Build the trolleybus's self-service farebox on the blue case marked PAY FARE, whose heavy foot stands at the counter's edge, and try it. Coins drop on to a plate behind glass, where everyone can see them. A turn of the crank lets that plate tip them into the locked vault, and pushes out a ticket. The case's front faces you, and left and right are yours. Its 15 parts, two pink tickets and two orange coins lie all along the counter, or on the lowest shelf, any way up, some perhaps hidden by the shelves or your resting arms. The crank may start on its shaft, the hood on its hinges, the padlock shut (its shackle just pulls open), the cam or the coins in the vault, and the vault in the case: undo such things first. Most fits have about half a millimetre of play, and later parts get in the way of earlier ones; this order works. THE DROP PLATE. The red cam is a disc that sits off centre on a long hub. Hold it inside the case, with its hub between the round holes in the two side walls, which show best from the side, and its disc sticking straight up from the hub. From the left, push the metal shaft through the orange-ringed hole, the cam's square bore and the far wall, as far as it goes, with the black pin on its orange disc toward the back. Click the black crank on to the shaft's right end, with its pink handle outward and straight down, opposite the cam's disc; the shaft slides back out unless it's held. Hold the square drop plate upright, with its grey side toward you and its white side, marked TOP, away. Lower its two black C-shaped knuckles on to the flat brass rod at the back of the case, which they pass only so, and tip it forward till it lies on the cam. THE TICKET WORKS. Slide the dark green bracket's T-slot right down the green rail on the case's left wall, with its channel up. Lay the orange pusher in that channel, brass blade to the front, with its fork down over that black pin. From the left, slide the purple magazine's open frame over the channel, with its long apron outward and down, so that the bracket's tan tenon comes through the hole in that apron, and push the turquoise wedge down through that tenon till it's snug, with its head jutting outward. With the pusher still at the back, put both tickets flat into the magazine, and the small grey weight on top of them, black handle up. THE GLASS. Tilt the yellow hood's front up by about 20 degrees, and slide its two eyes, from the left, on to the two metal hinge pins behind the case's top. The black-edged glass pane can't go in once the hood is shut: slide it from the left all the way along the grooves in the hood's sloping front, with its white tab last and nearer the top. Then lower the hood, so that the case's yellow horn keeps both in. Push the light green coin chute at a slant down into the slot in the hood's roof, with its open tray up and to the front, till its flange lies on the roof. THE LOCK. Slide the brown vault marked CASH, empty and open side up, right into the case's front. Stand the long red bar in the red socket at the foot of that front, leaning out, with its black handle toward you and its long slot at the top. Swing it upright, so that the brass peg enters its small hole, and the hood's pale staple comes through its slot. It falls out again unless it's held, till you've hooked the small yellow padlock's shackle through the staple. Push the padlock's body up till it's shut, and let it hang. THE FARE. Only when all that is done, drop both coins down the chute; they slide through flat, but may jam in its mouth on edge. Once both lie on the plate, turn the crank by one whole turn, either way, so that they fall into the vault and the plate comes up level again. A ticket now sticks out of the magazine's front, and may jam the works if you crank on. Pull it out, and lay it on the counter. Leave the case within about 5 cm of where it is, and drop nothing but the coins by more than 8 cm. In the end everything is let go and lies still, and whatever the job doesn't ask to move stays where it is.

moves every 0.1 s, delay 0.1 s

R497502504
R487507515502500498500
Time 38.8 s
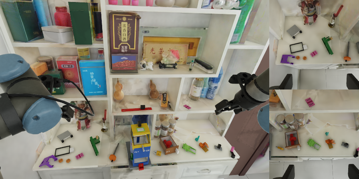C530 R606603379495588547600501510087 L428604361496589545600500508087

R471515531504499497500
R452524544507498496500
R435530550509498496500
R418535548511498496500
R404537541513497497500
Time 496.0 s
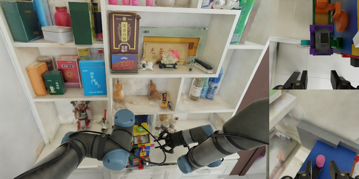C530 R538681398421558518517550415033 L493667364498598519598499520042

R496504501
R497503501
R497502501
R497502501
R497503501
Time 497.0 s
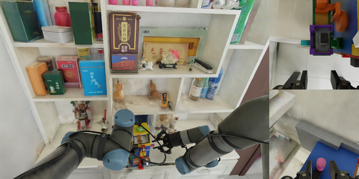C530 R535683398421558518517550415033 L493667364498598519598499520042

R498502501
R498502501
R497502501
R497502501
R497502501
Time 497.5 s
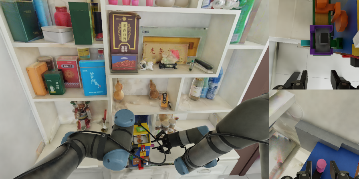C530 R534683398421558518517550415033 L493667364498598519598499520042

R498502501
R498501501
R499501500
hold
hold
R500501500500500500466
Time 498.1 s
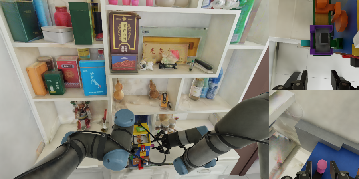C530 R533684399421558519517550415033 L493667364498598519598499520042

R500501500500500500466
R500501500500500500467
R500500500500500500484
R500500500500500500484
R500500500500500500484
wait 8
R501500497
R501499495
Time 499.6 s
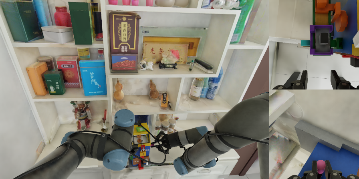C530 R533684399421558519517550415015 L493667364498598519598499520042

R502499493
R501499494
R501498494
R501498495
R501497495
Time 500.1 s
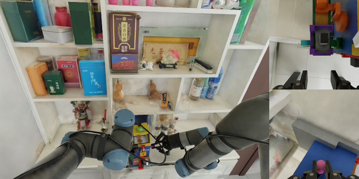C530 R534684396421558518517550415015 L493667364498598519598499520042

R501498496
R501498496
R500498497
R500498497
R500498498
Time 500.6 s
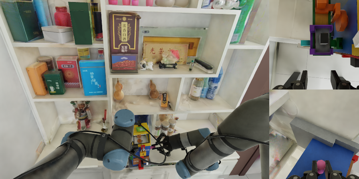C530 R534683394421558519517550415015 L493667364498598519598499520042

R501496495
R502493492
R501494493
R500497497
hold
